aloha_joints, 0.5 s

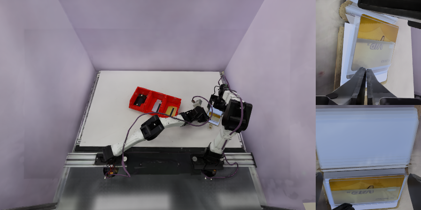R joints -17 108 72 -41 8 8, 339 -424 39, 18 -19 -96, -43 -90 10, 86. L joints -64 163 132 5 -1 -68, 288 -366 22, 41 -81 -42, -17 -52 84, 0. Camera -169 13 969, 52 0 -86, 0 -100 0
[-1.124, 2.844, 2.304, 0.092, -0.019, -1.190, 0.00, -0.299, 1.890, 1.262, -0.720, 0.138, 0.132, 0.98]

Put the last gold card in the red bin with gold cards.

[-1.124, 2.859, 2.295, 0.030, -0.031, -1.190, 0.00, -0.306, 1.909, 1.258, -0.724, 0.135, 0.127, 0.97]
